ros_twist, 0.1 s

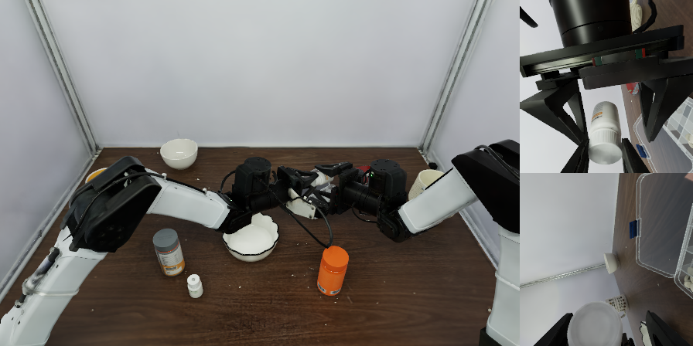R 430 -151 117, 72 67 -19, -25 -1 -97, 66. L 410 -130 130, 54 -83 -12, -10 8 -99, 28. Camera -193 -8 648, 78 1 -63, 1 -100 0

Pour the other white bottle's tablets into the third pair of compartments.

right_twist: {linear: {x: 0.054, y: -0.106, z: 0.001}, angular: {x: 0.00, y: 0.00, z: -0.23}}
right_gripper: {position: 0.067}
left_twist: {linear: {x: 0.045, y: 0.110, z: -0.091}, angular: {x: 0.53, y: 0.41, z: 0.19}}
left_gripper: {position: 0.000}
